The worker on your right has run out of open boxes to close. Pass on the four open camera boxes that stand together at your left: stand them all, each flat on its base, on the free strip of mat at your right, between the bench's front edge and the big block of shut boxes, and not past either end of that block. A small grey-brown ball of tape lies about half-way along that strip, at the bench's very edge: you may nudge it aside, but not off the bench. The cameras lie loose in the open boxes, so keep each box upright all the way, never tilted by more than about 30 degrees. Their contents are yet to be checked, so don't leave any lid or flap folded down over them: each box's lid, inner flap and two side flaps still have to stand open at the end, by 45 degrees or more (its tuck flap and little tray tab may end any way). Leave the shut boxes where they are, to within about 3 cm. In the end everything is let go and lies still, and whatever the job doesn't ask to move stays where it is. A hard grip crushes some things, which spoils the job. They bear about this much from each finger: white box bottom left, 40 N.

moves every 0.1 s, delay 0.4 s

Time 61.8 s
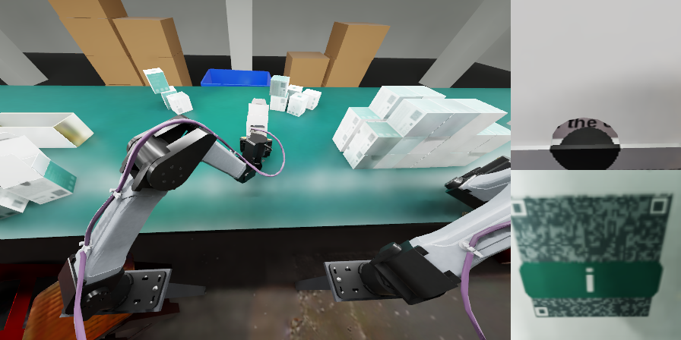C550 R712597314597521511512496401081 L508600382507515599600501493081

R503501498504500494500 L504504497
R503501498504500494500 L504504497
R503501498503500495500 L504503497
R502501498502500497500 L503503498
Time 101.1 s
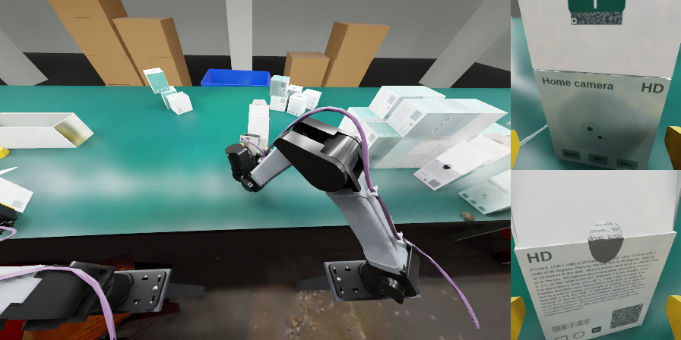C550 R508602372530512594595497470092 L306600293437507578578498563092

R510487512503498502500 L491504514500502498500
R507486514503495502500 L494504517500504498500
R502486514503492503500 L497503519500507498500
R499486514504490503500 L500504520500509497500
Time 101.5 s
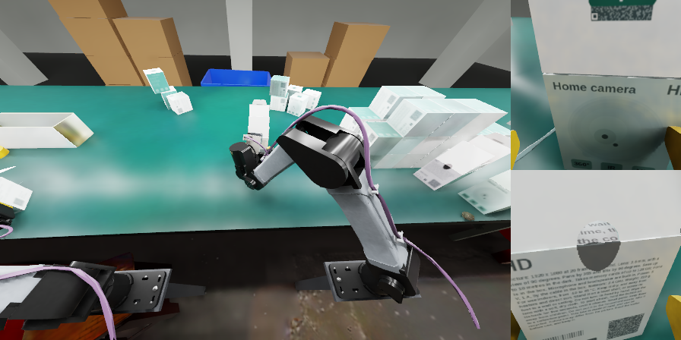C550 R509603374528514595596497472092 L302601294438507578578498563092

R498486509504492504500 L503504516500508497500
R496486507504491504500 L505504517500509498500
R494487506504491504500 L506504517500510498500
R494487506504490504500 L506503519500511498500
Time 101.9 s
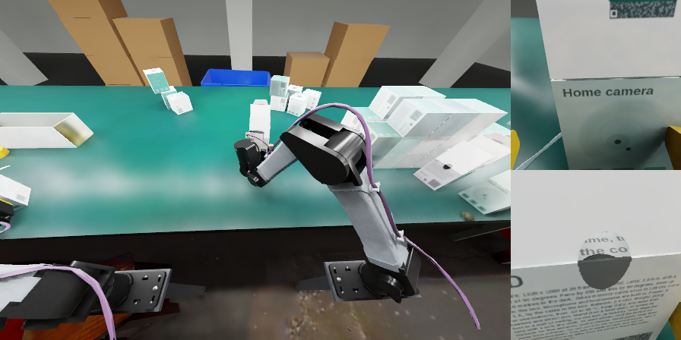C550 R510603378524515596597495477092 L298601297439507579579498561092

R496486507505489504500 L505503519500512498500
R497486506505489504500 L505503519500512498500
R497486505505490504500 L504503517500511499500
R498485502505492504500 L506504514500509498500
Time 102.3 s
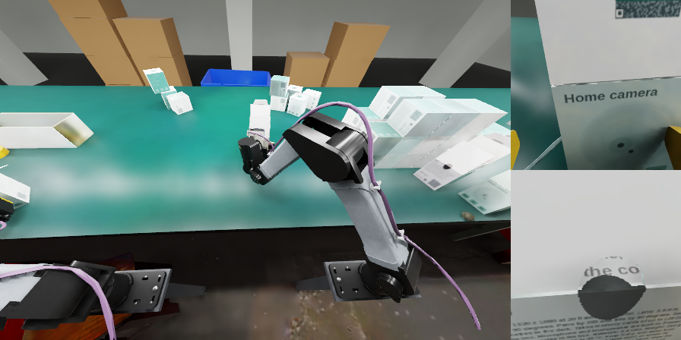C550 R510603381518516597598496483092 L297601300443507582582498557092

R498485500505495504500 L507504512500507498500
R499485499505497504495 L508504510500505498495
R499483499505498504495 L508503510500505498495
R499483499505498504490 L507503510500505499490
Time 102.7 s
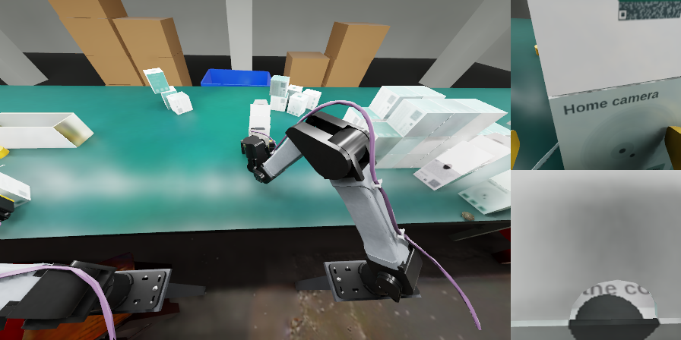C550 R510604384509517598600496491092 L296601302449507585586498552092

R498484499505498504490 L507503509500504499490
R498484499504499504490 L506503507500503499490
R499484500504499504490 L504502505500502499493
R499485501504500504490 L502502502
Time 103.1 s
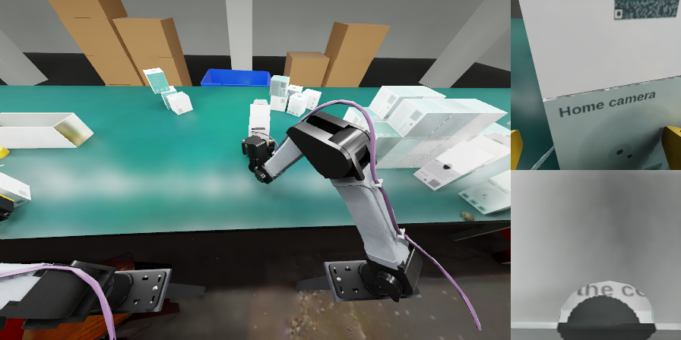C550 R510604384507516598600496493087 L297601303450507586587497550086

R499485501503501504491 L501502500
R499485502503501504495
R499486502503501504495
R499486502503501503495
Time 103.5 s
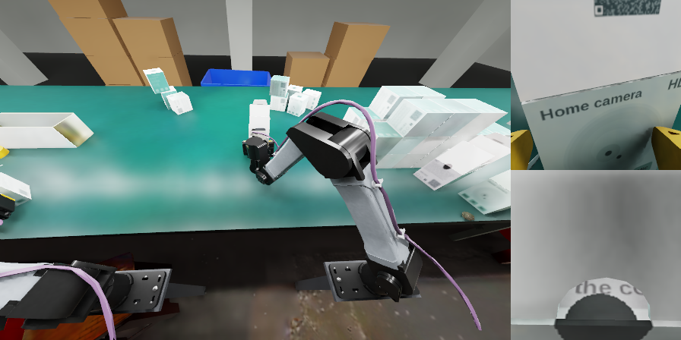C550 R510604383505516599600496496082 L298602305453508588588497548074

R499488502503501502505
R499492501
R500495501
R500496501
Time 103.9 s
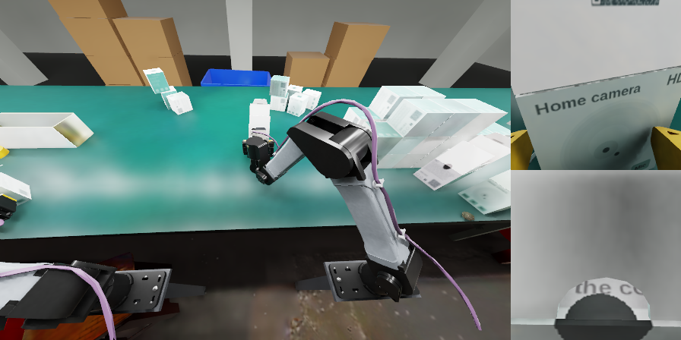C550 R509603383504515599600497496081 L298602305453508588588496547073

R501496502
R501496501
R501497501
R500498501
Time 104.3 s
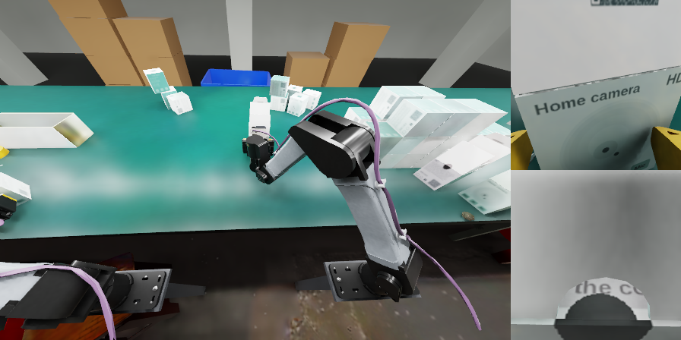C550 R509601383504514599600498496082 L298602305453508588588496547073

R501498501
hold
hold
hold
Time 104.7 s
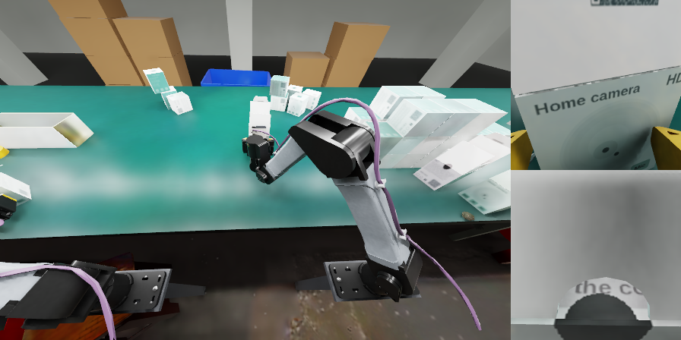C550 R509601383504513599600499496082 L298602305453508588588496547073

hold
hold
hold
L500499500500500500519
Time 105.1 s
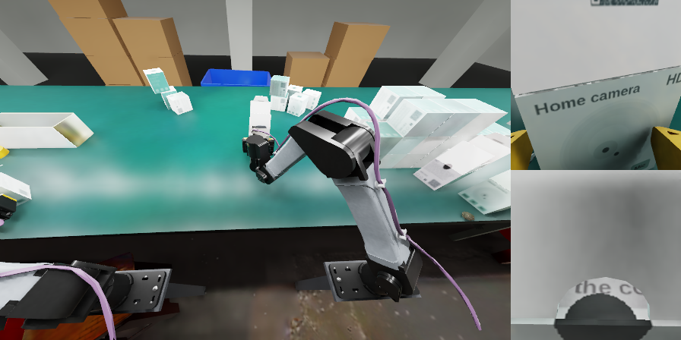C550 R509600383505513599600499495082 L298602305453508588588496547073

L500499500500500500519
L500499500500500500511
hold
hold
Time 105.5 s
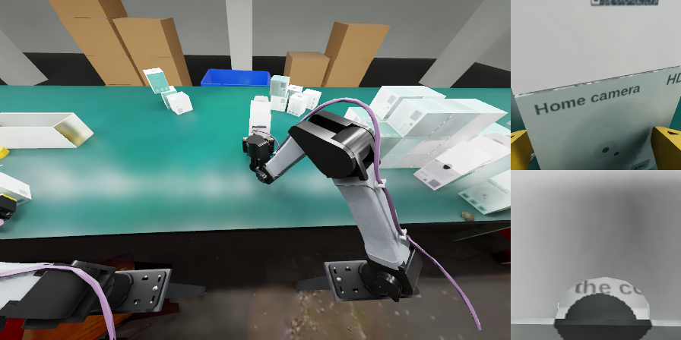C550 R510600383505513599600499495082 L298602305453508588588496547077

hold
L501497499500498500500
L501496499500495500500
L504494499500492500500
L508492500500489500500
L509488503500489502500
L505479504501489505500
L500474505502491507500
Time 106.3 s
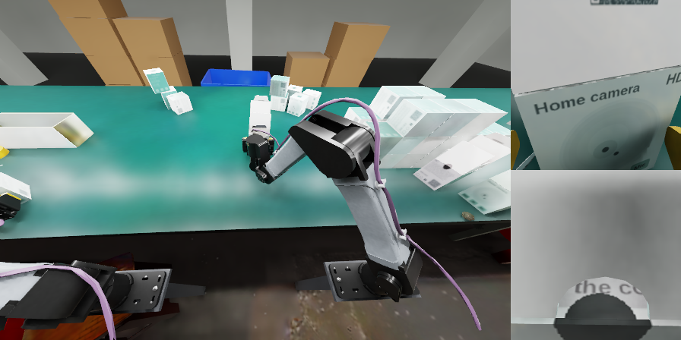C550 R509600384505513599600499495082 L298603305453509588588496548092

L498475506502492507500
L495475507502493506500
L493476508502493506500
L490476509503492505500
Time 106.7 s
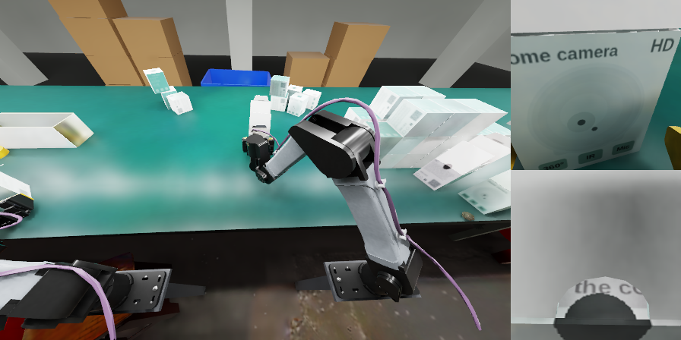C550 R509600384505513599600499495082 L302607306447513584584493554092

L487476509503490505500
L484475509503489506500
L482475508503488506500
L484475506503490506500
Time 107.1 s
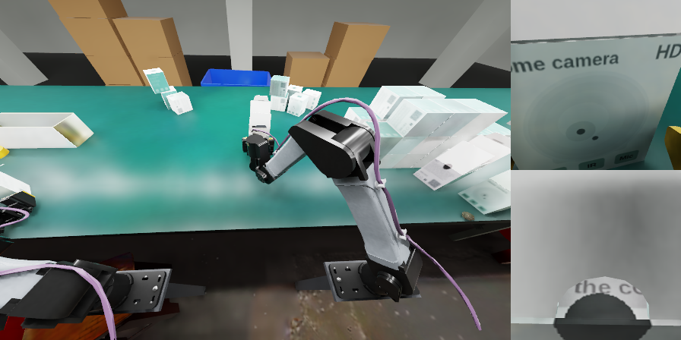C550 R509600384505513599600499495082 L301607307442514580581495559092

L485477504504491505500
L486480503504491504500
L485480503503490504500
L486482504503490504500
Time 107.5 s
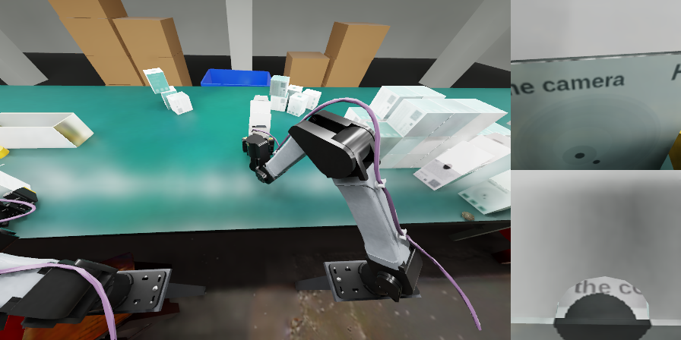C550 R509600384505513599600499495082 L299606310436514576576496565092

L488485505503490503500
L490486504503491503500
L492488501503493502500
L492488499503494502500
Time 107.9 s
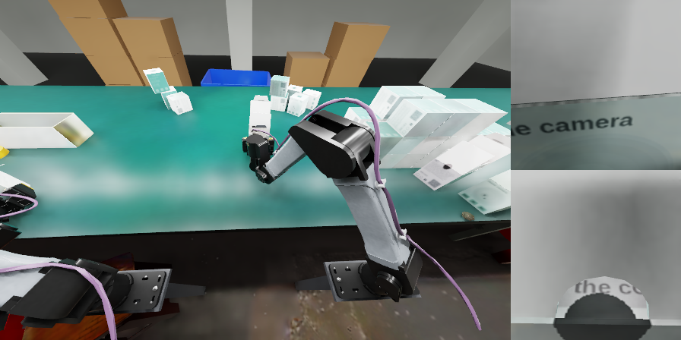C550 R509600384505513599600499495082 L296604312432512572573497569092

L493488498503495502495
L494488499503496502495
L494488499503496502490
L495489500503497502490
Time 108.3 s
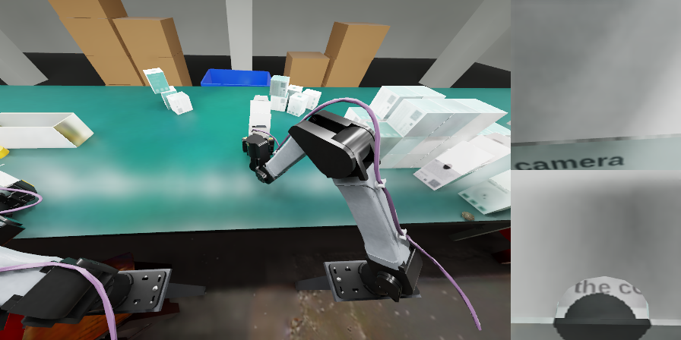C550 R509600384505513599600499495082 L295604313429512569570498572092

L496489500503498502490
L496490499502498502490
L497490500502499503490
L498491500501500503491
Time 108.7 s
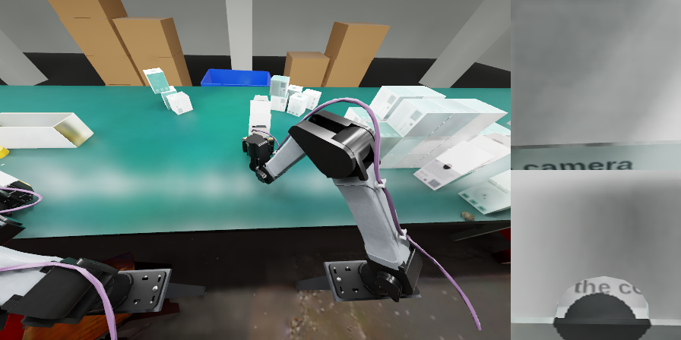C550 R509600384505513599600499495082 L294604313427512568568498573085

L499491501501500503495
L499491501501501503495
L499491501501501503495
L499491501500501503505
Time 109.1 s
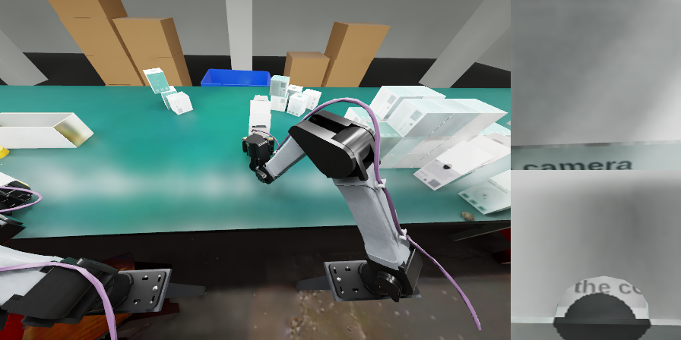C550 R509600384505513599600499495082 L294603313426512566566496575082

L500492501500501503500
L500493501
L500493501
L500493500
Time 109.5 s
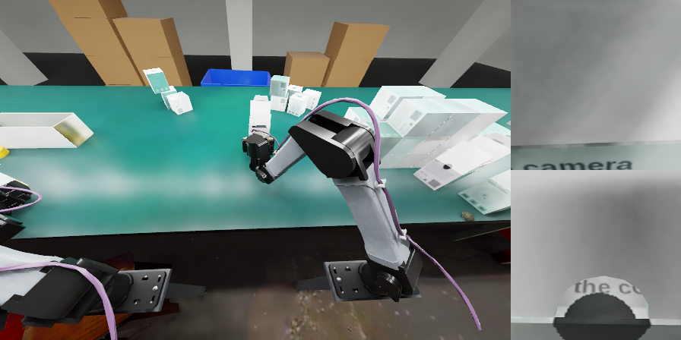C550 R509600384505513599600499495082 L294603313426512566566496575081

L500493500
L500494500
L500494500
L500494500
L500494500
L500495500
L500495500
L500496500
L500497500
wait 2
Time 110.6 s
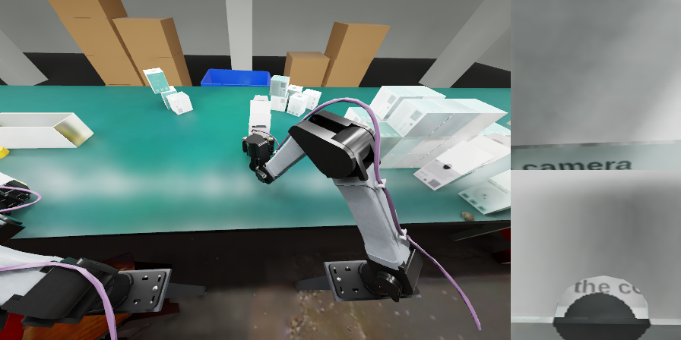C550 R509600384505513599600499495082 L293602313426511566566497575081

hold
hold
hold
hold
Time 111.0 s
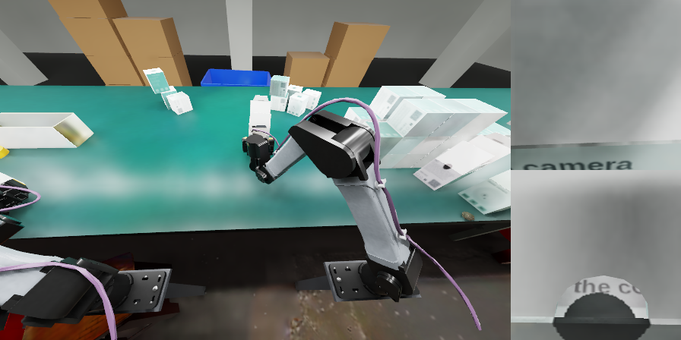C550 R509600384505513599600499495082 L293601313425510566566498575081

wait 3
R500498500 L501498500
R500496500 L501494501
R502489499 L505484502
R503483498 L509477503
R508473494 L519476507500501497500
R513466491500501500500 L529484512499502495500
R521468486499503500500 L537498516498503492500
R527476483498505499500 L540508518497503490500
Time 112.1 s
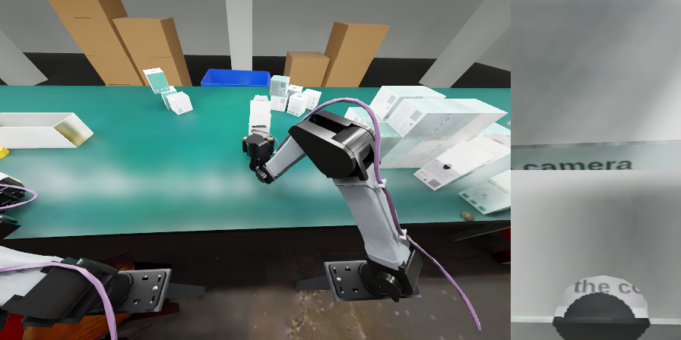C550 R509600384505513599600499495082 L293596313425506566566499575081

R533489480496507498500 L541515518496502489500
R537497478496509497500 L539515516496501489500
R539500477496510497500 L539515515496501490500
R540499477497511498500 L538515514497500491500
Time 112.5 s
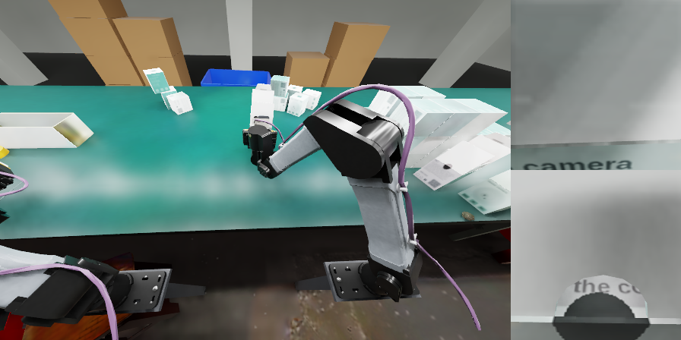C550 R511587382505510599600502495082 L301582318429500570570501571081

R540497476497511499500 L538516514497500492500
R541496476498511500500 L538517514496500492500
R542498476498512500500 L538516514496500492500
R542501475498512500500 L538513513497500493500
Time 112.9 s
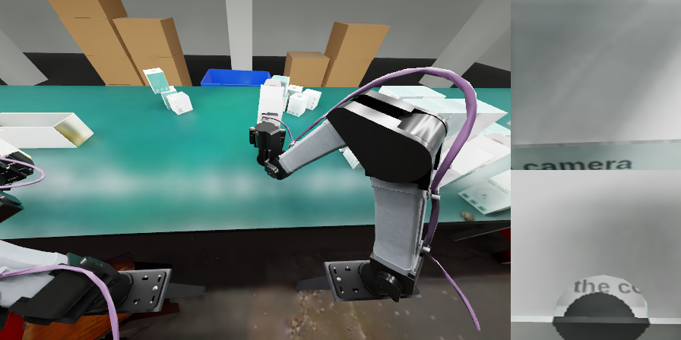C550 R519583376511510599599500489082 L314578325434502575575501566081

R542503475498512500500 L538514512497500493500
R542504474498512500500 L537518512496500493500
R541503474498512500500 L537519512496500493500
R541503474498513500500 L537518511496500493500
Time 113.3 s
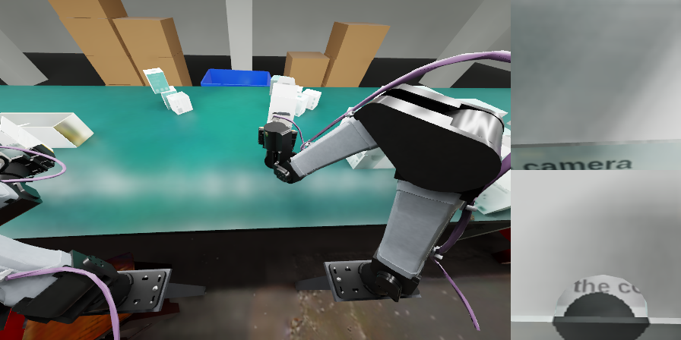C550 R527579370518510598598500482082 L326577331438503578578500562081

R542505474498513499500 L537517511496500493500
R542508473497513499500 L537517510496500493500
R543511473496513498500 L537519510496500493500
R543511472496513498500 L537522509495500493500
